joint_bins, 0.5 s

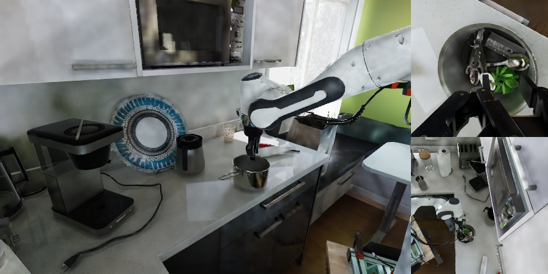R joints -14 -4 -9 -120 -19 121 -14, 485 -279 169, -3 -30 -95, 2 95 -30, 41. Camera 323 539 561, 40 -84 -36, -90 -43 0

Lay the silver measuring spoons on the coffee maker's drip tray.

126 134 126 134 125 128 127 121
